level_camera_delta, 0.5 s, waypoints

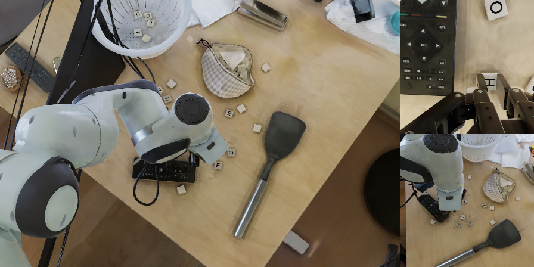R -19 1404 333, 1 100 0, 2 0 100, 17. Camera 1421, 0 97 26, 100 0 0

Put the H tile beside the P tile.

R457458503499500501483
